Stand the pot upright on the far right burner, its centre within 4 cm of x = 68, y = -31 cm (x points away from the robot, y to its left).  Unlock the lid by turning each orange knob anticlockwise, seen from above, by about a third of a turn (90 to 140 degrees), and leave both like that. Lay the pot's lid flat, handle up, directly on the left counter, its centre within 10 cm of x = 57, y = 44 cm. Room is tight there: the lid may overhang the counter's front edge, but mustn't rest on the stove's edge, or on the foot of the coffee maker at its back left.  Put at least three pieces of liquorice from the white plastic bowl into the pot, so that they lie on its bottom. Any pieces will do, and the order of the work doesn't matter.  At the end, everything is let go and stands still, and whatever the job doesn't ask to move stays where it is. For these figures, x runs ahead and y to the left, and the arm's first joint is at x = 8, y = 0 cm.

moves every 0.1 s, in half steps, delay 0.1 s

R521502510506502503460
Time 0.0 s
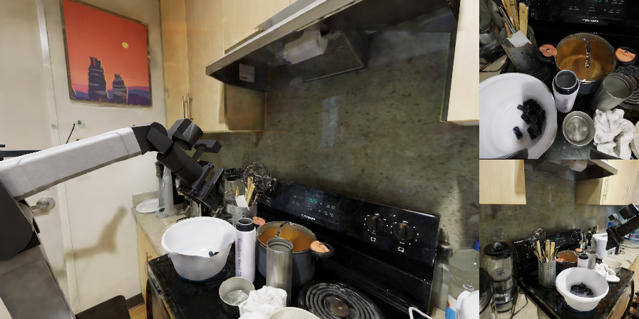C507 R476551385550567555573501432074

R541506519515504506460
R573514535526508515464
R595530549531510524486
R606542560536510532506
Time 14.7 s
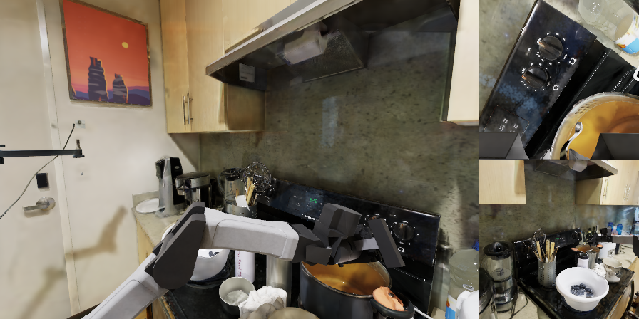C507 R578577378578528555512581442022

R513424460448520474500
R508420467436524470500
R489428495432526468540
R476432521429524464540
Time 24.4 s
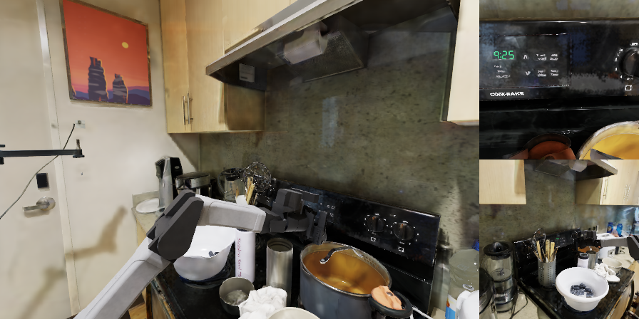C507 R566586409584527547549500413074

R494472465501596494500
R494474468501592494500
R505472487505574489500
R511472505508558487500
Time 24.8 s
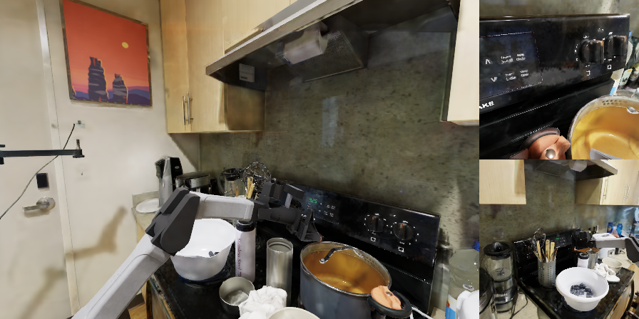C507 R564585408596528507509495401074

R510482503508538487495
R512490497511524489495
R507498493507514493495
R507504495505508495495
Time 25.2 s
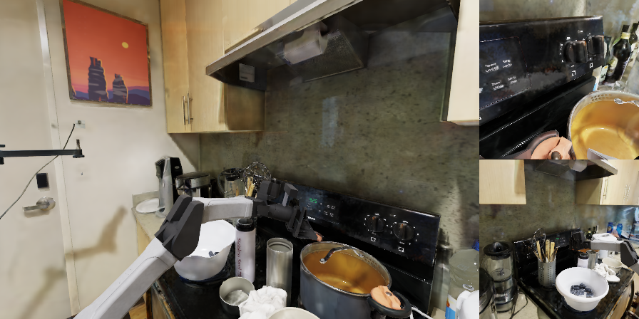C507 R565586409597525494495496400068

R508502499503506496495
R506502499503504496500
R506500501
R504502502
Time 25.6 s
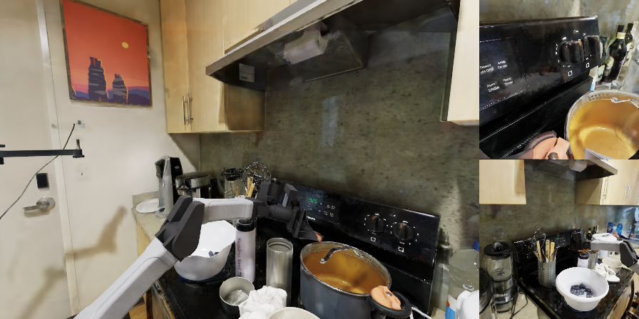C507 R565586409597524492493497400062

R504500502
R504500502
hold
hold
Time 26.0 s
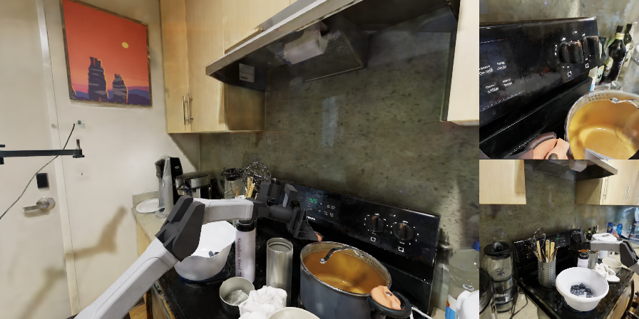C507 R565586409597523492492497400062

hold
hold
R507500505502500500460
R513502510500500500460
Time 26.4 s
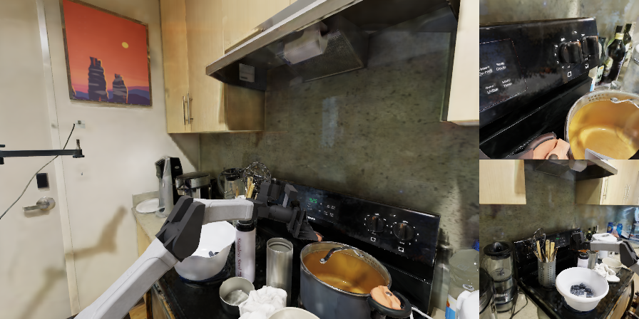C507 R565586409597523492492498400055

R511498509500498500460
R509496493498502500481
R507490509500490500500
R509486525500480500500
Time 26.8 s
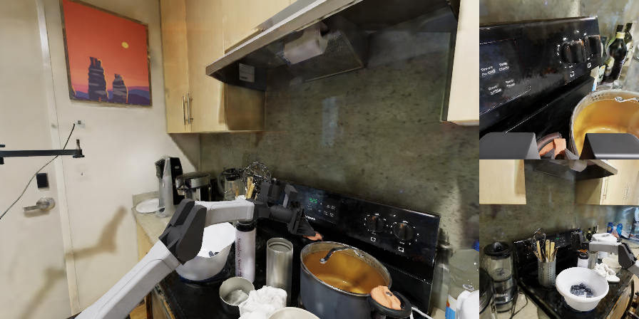C507 R566587411597522491491499400010

R506488530500462500500
R502488534500446500500
R491492529496432502500
R485494524495426505500
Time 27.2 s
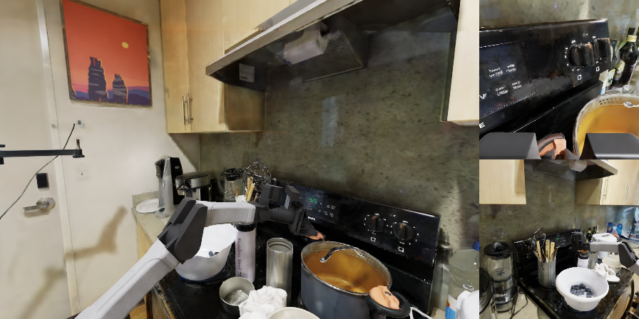C507 R568587412598520502502500400010

R487496512495434505500
R488496501495444507500
R488496499497462504500
R488496499497474504500
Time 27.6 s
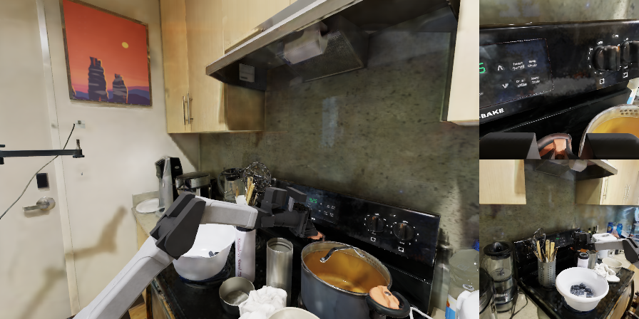C507 R568587412593521530530500405010

R488492497495486505500
R487490495495490507500
R487472495495490507531
R487456494495492507531
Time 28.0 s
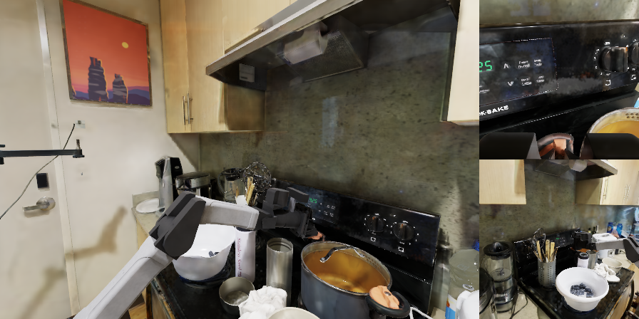C507 R568587411592523531532500405020

R488430501496490502521
R484402516500488498500
R480366500505494491500
R478336483508500485500
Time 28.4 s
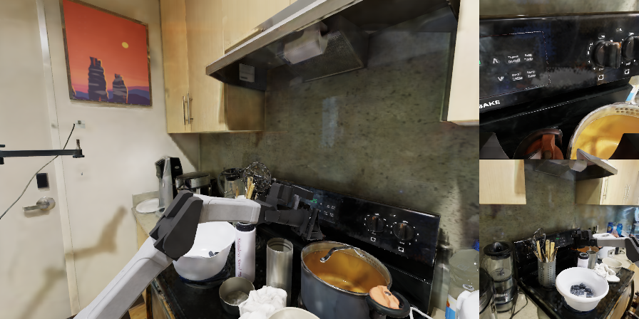C507 R568583409590530531533498405041

R476344436508512485500
R480332398510524481500
R485348361510536481500
R497386329508546485500
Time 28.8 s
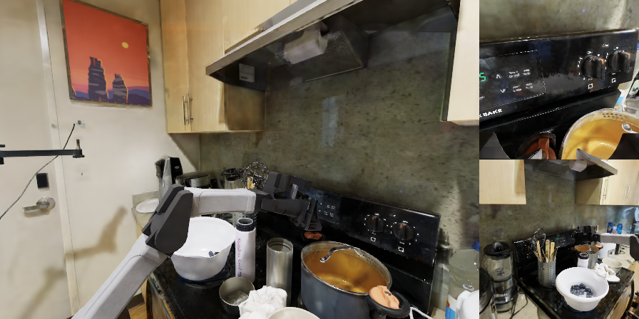C507 R564571400593528525526498404041

R502428318505550489525
R500456321503550494525
R498464335503546494513
R497454345505544491500
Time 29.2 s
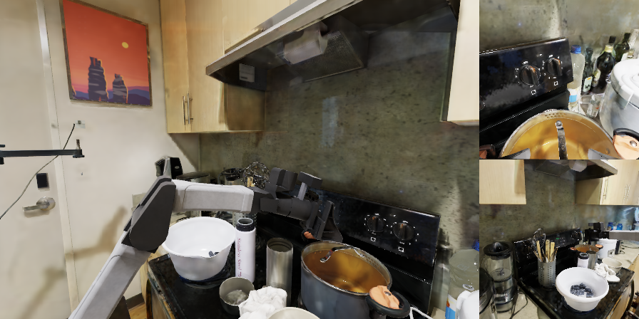C507 R567571373596529500501497400067

R496454370505536487500
R495462392504530485500
R492484416505522487500
R490504435503518492500
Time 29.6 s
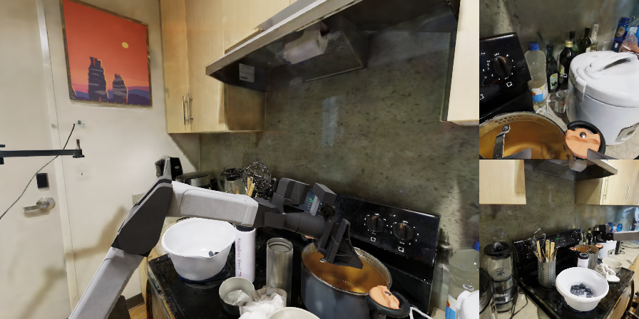C507 R570575355595526484484498401067

R490514447502514496500
R490514453502510496500
R492496467501508494500
R491484475502504496500
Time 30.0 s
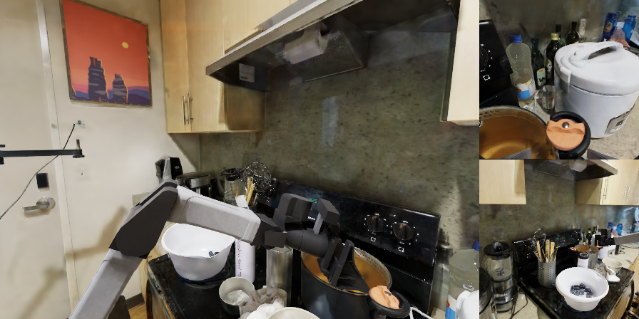C507 R569583350594526479479497402067

R494470485501502494500
R495466489503502494500
R495466489503502494500
R495466489501502494500
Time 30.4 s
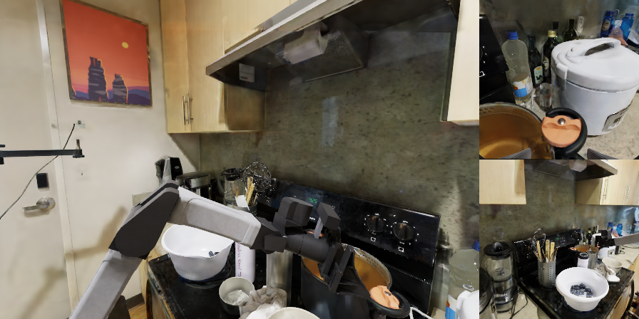C507 R569584349594527478478497403067

R495466489
R495466491
R495466495
R498474498
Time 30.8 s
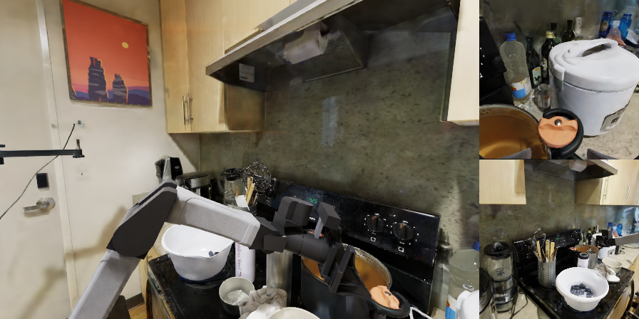C507 R568581347594525477477498403067

R500488500
hold
R502504500
R502504500
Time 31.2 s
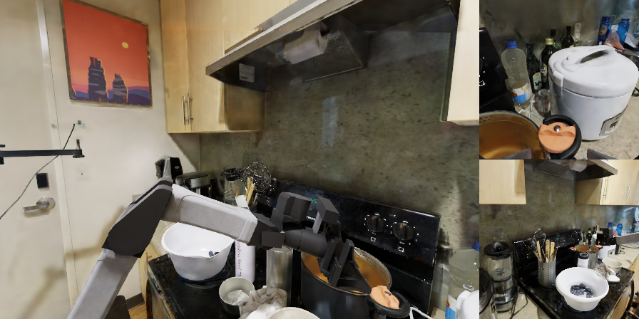C507 R568579347594524477477499403067

R502506500
R502504502
R500504502
R502504500
R502504500
R502504502
R500504502
R502504500
R502504500
R500504502
hold
R520508498
R537512493500502498500
R557516491500504498500
R567526488500504498500
R559528489
R549528490498502498500
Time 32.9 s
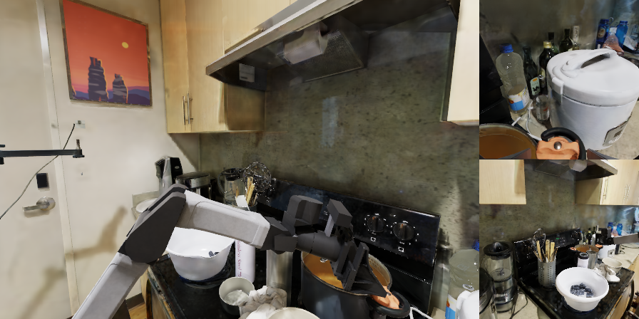C507 R578581345594522475474499403067

R534524496
R526522501
R518520502
R518518502
